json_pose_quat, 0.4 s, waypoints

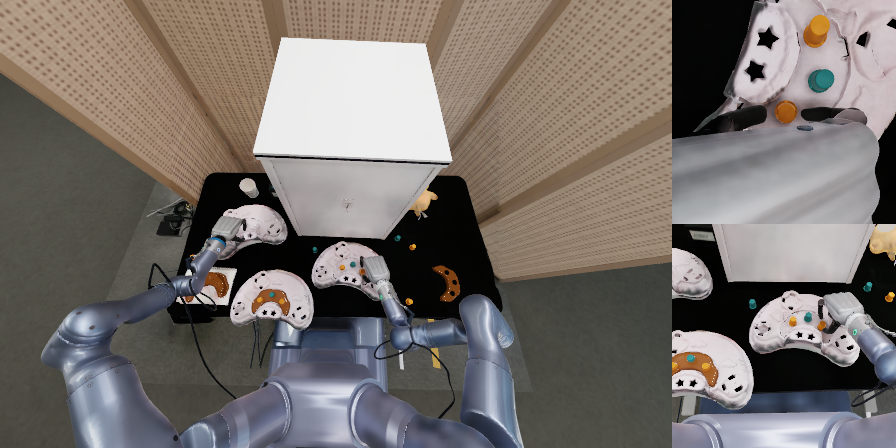R 350 -151 60, -6 34 -94, 99 16 0, 33, tips 5 100 112, -7 129 139, -14 88 86, -30 82 72, -47 87 67. L 496 354 94, -3 -20 -98, 100 6 -4, 33, tips -14 105 115, -4 132 140, 8 84 88, 24 83 75, 41 91 65. Camera 222 -24 901, 37 -1 -93, 0 -100 2
{"right": {"position": [0.350, -0.151, 0.060], "rotation": [0.134, -0.639, -0.749, -0.111], "gripper": 0.033, "thumb": [0.005, 0.100, 0.112], "index": [-0.007, 0.129, 0.139], "middle": [-0.014, 0.088, 0.086], "ring": [-0.030, 0.082, 0.072], "little": [-0.047, 0.087, 0.067]}, "left": {"position": [0.496, 0.354, 0.094], "rotation": [0.058, 0.680, 0.726, -0.082], "gripper": 0.033, "thumb": [-0.014, 0.105, 0.115], "index": [-0.004, 0.132, 0.140], "middle": [0.008, 0.084, 0.088], "ring": [0.024, 0.083, 0.075], "little": [0.041, 0.091, 0.065]}}

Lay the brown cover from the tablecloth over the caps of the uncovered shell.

{"right": {"position": [0.350, -0.185, 0.082], "rotation": [0.130, -0.643, -0.745, -0.120], "gripper": 0.039, "thumb": [0.005, 0.100, 0.111], "index": [-0.007, 0.128, 0.139]}, "left": {"gripper": 0.039, "thumb": [-0.014, 0.106, 0.115], "index": [-0.004, 0.131, 0.140]}}
